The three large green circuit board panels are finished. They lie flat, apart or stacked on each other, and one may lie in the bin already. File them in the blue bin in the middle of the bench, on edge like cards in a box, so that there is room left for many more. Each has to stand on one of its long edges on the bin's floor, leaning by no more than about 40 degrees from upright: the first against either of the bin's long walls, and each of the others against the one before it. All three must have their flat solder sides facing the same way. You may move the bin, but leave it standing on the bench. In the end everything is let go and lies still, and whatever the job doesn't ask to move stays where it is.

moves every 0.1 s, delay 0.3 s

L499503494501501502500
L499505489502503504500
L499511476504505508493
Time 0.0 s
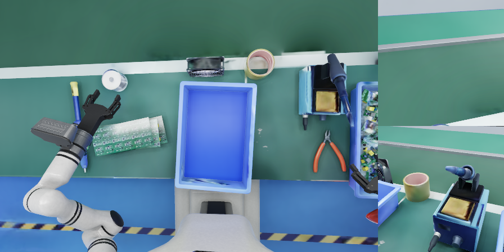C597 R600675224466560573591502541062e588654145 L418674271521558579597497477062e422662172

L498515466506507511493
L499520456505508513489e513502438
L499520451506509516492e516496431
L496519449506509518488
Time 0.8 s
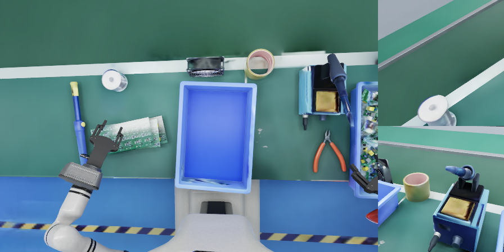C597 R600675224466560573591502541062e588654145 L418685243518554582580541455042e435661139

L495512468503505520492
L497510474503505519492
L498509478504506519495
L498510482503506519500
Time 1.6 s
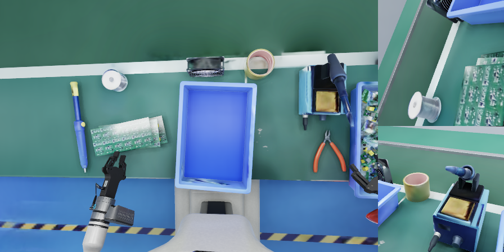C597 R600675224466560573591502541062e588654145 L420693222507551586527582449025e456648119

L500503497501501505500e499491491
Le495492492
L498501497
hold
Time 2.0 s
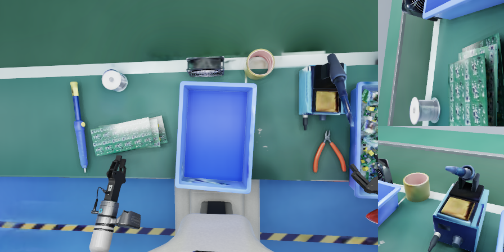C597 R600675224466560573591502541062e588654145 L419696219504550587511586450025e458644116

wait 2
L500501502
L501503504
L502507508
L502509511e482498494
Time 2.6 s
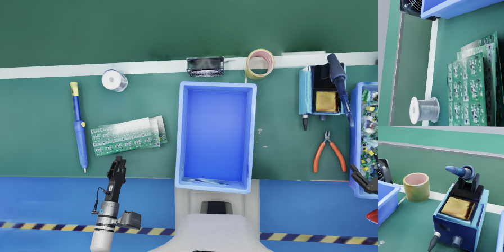C597 R600675224466560573591502541062e588654145 L419696218503551586510586449025e457643115

L501509513e477497493
L498510510
L500507511
L501504512e480501498
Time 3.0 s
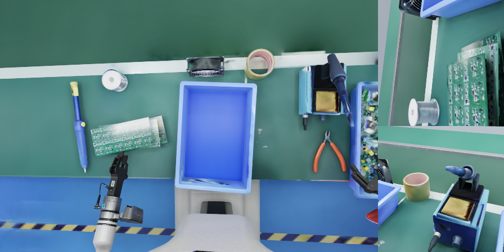C597 R600675224466560573591502541062e588654145 L419699222503550586511586450025e453644115

L500502511e476497495
L497501507
L499500505
L500500504
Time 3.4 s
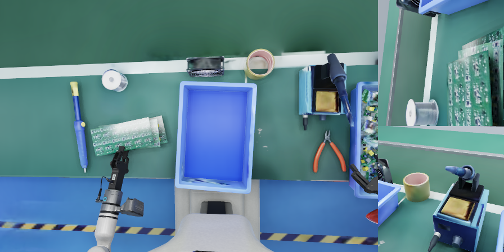C597 R600675224466560573591502541062e588654145 L419701227503550586511586450025e448644114

L500500503501501500475e485495496
L501500502501501500475e486495496
L500500500500501500488
L500500500500500501494
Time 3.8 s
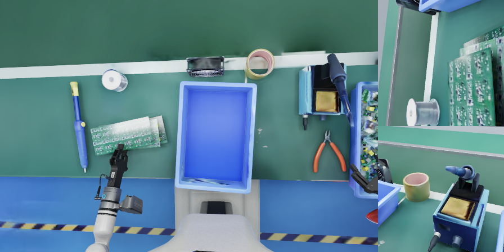C597 R600675224466560573591502541062e588654145 L418701228503550586511586450018e444644114

L500500500500500501494
L500501500500500500494
L500499500
L500496500
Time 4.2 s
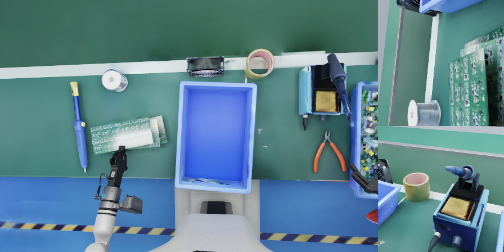C597 R600675224466560573591502541062e588654145 L418701228504550587510586450006e441643113

L500490500
L500486499e487488492
L500482498e485485490
L499478498
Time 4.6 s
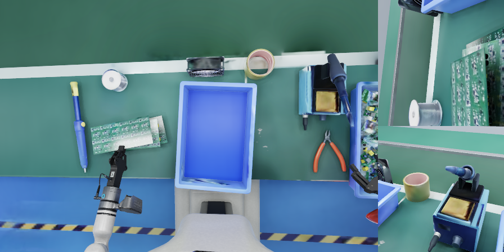C597 R600675224466560573591502541062e588654145 L418700229504550587510586450005e440642112

L499478499
L499478499
L500485499
L500490499
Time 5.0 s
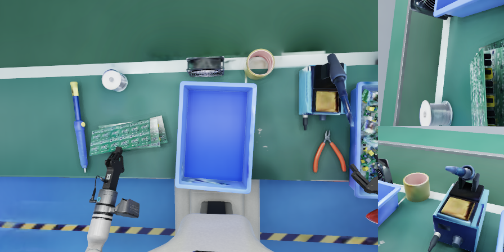C597 R600675224466560573591502541062e588654145 L419692229504550587511586450002e436637109

L500495499
L499498500
hold
hold
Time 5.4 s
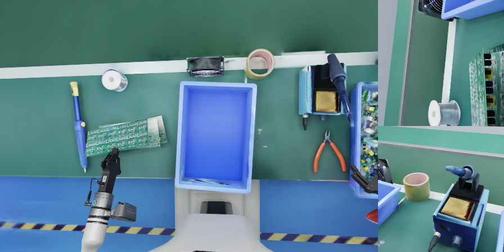C597 R600675224466560573591502541062e588654145 L419686228504550587510586450002e435635108

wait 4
L500497502499501498498
L500495503498502496498
L501493506495504493498
L502490507492504489498
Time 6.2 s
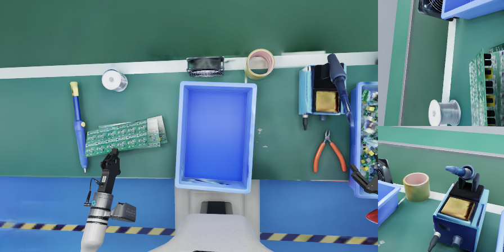C597 R600675224466560573591502541062e588654145 L418686228504550586511586450002e434635108

L503488509490505489499
L505489508487504487498
L507489508485502488498
L507490507484501490498
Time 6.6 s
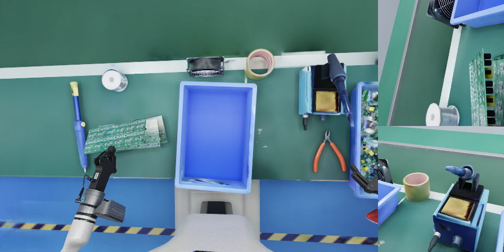C597 R600675224466560573591502541062e588654145 L418682231516557580524577441002e417633113

L509489506482499492498
L510489505481497493498
L516489505481496494499
L519488504481494493499
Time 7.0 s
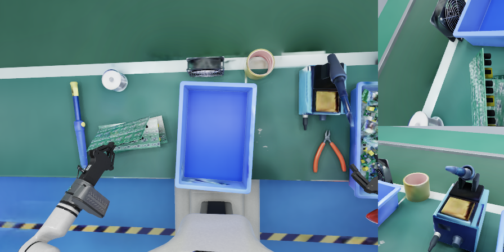C597 R600675224466560573591502541062e588654145 L420677234526569568538557427002e398627125

L526487503482493494498e478475562
L530487503482491495498e486476565
L537485504483491495499
L540483504484489494499
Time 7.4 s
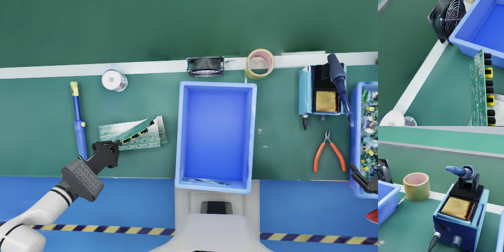C597 R600675224466560573591502541062e588654145 L428673235531582549553528420002e383615147

L545482504485488494499
L549482503485487495499
L552484504486486496499
L554488504487485496499
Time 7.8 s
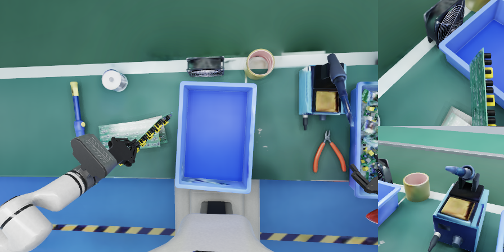C597 R600675224466560573591502541062e588654145 L444668236533589531569500428002e381606174

L551499502489484498499
L547507502490484500499e544502549
L535520503493482505499e546507543
L528530504496482508499
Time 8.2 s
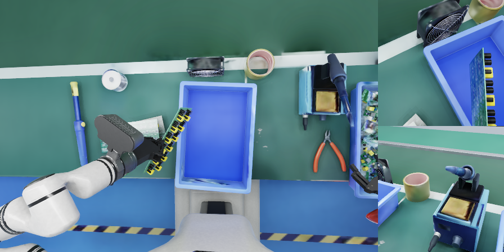C597 R600675224466560573591502541062e588654145 L467664237533593519586479454002e394600202

L517538503498485510499
L510542504501486511499
L502540502501490509499
L501534502502494506499
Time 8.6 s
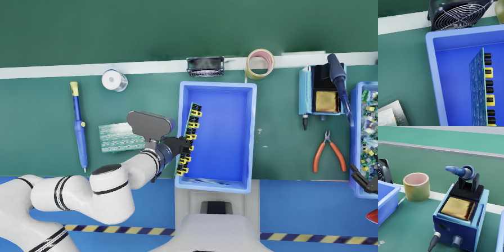C597 R600675224466560573591502541062e588654145 L478676239518597518597485482002e410602217

L498524502501496504499
L500515500
L499508502e500511498
L499506501e499510498
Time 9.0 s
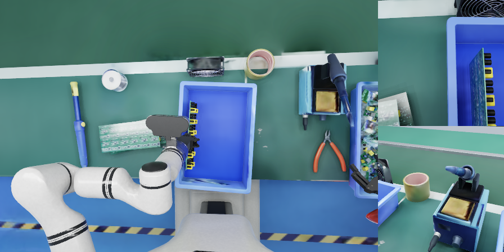C597 R600675224466560573591502541062e588654145 L478690239506598520600495494002e420608222

L499503501
L498501501
L498501501
L498501501
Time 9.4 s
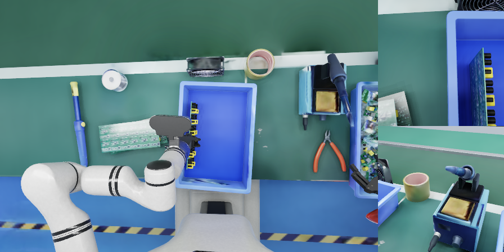C597 R600675224466560573591502541062e588654145 L478692239506598520600495494002e421611222

L498501501
L498501501
L498500501
L498500501
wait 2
L499500501501500500514
L499500501501500500514
L499500499500500502511
L497500499499500504500
L493500499500501508500
L489500499500501511500
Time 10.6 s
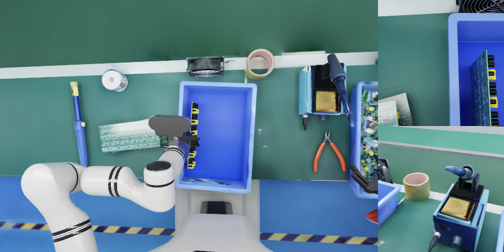C597 R600675224466560573591502541062e588654145 L477692240505598521600496494013e421612222

L488501498500501511500
L488501498500500510500
L492498497500501507500
L496495497500501503500
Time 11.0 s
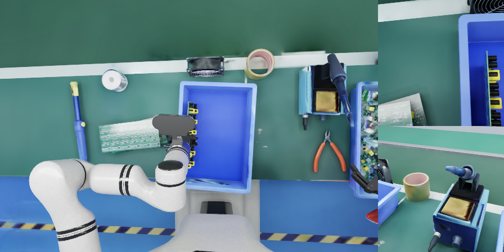C597 R600675224466560573591502541062e588654145 L472692240491597522599510495014e427609224

L496490498499501501500
L495486498499502500500
L488487498498506496500
L479491497496509493500
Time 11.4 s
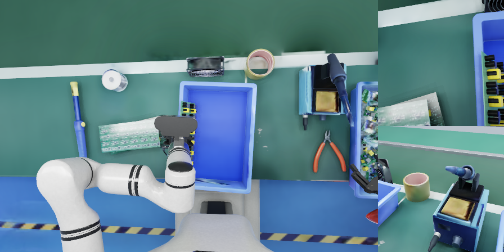C597 R600675224466560573591502541062e588654145 L468690240484596521598518494015e428608224

L465499496497511491500
L459505493497515489500e424507456
L458509491500516490500e428509444
L462511489503516490500
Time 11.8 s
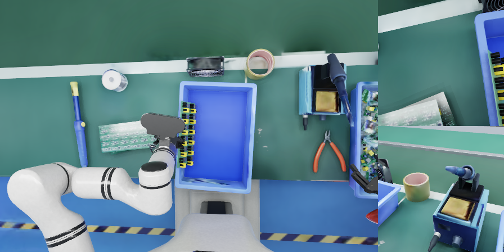C597 R600675224466560573591502541062e588654145 L461686238495598520597509478015e413606216

L470510488506517491500
L472510488508516492500
L478509487510516493505
L480509487511514494505
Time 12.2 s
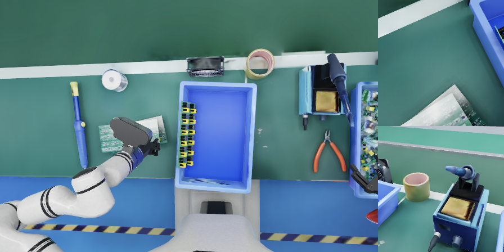C597 R600675224466560573591502541062e588654145 L447690235513597522589499454015e390607197

L485508488512513495500
L486506489513511496500
L488505490514510497500e502498447
L487504491515508498500e505499451
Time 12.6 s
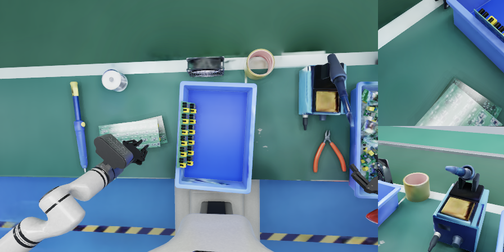C597 R600675224466560573591502541062e588654145 L438694230529590533572503430019e380605166

L490504492516506499500
L491503494516505500500
L492501496516504502500
L491499498516501504500
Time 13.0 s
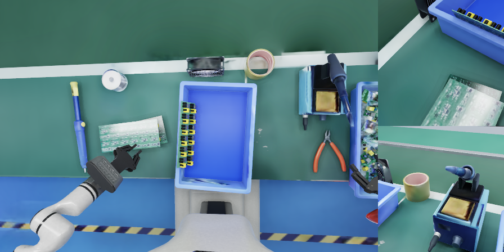C597 R600675224466560573591502541062e588654145 L432696226535581547559520422019e381603147

L494500498516501505500e511509473
L495500498515501506500
L495499500514500507500
L496500499514501508500
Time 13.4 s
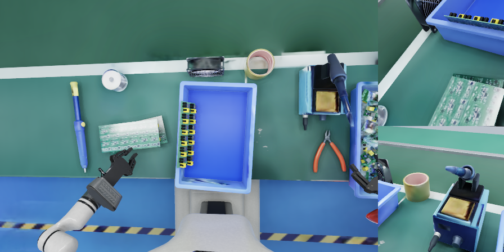C597 R600675224466560573591502541062e588654145 L428698224533571563551543425019e385604135

L496500499513501509500
L496499500513500511500e525522471
L497499501513499512500e531524469
L497500500513500513500
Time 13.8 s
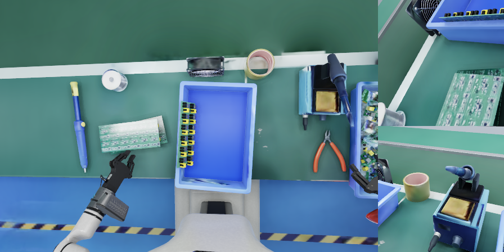C597 R600675224466560573591502541062e588654145 L426699222526563573542560432019e391609126

L497499500512500514500
L498500499511500515500
L498500500510499514500
L498500500508499512500e530517487
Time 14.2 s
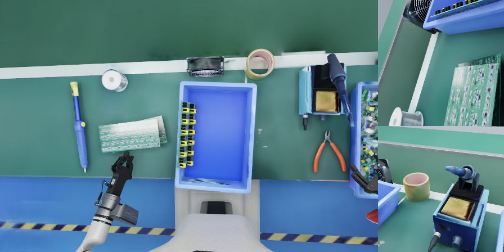C597 R600675224466560573591502541062e588654145 L424700221514554583522580444019e403618115

L499498502506499508500
L499497503505499505500
L499495503503499502500
L500496502
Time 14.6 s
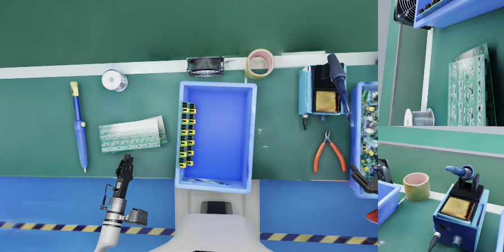C597 R600675224466560573591502541062e588654145 L424702220505547588506588452019e413624110

L500497502
L499497502
L499497502
L499497502
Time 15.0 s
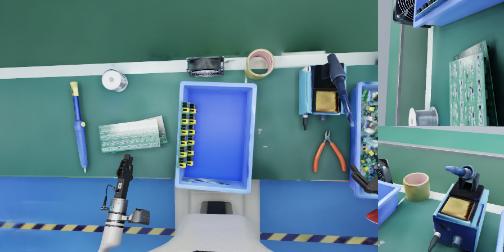C597 R600675224466560573591502541062e588654145 L423702220504546589505589454019e416625109

L499498502
L500498501
hold
hold
hold
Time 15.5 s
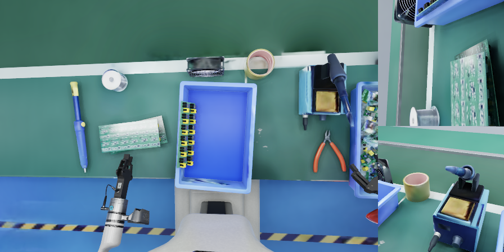C597 R600675224466560573591502541062e588654145 L423701220504545589505589454019e416625109

hold
L503503502
L505506503
L506510505
L507512507
L506510508
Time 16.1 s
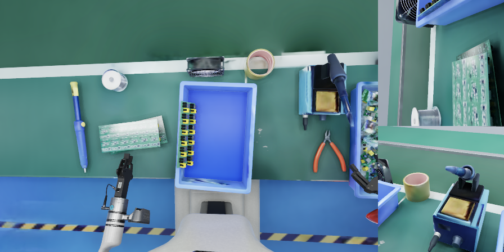C597 R600675224466560573591502541062e588654145 L424701221503545589505589455019e416626109

L504508508
L501506507
L500504507
L501502506
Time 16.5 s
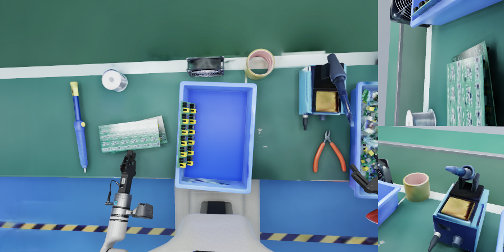C597 R600675224466560573591502541062e588654145 L425705223503545589505589455019e418631111

L501501506
L500501506
L500500507
L501500506
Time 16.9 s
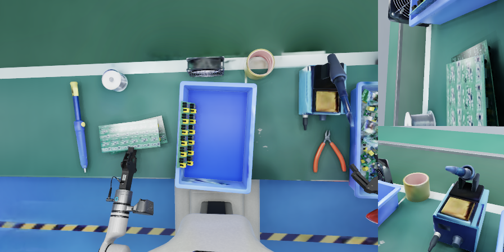C597 R600675224466560573591502541062e588654145 L425707226503545589505589455019e418634112

L501500506
L501500505
L501499503
hold
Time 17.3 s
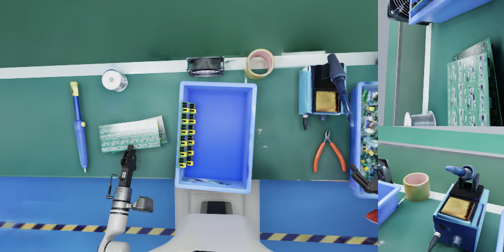C597 R600675224466560573591502541062e588654145 L425707228503546589505589454019e418635113

hold
hold
L500499501501501500480
L500499501501501500480
L501500500500500500489
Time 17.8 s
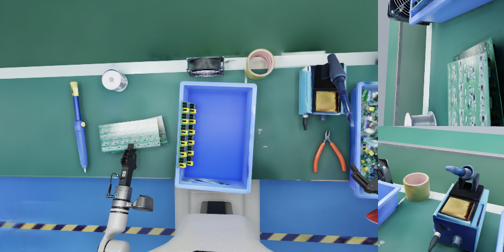C597 R600675224466560573591502541062e588654145 L425707228504545589505589454019e418635113

L501500500500500500489
L500500500500500500489
L500498500
L500496501
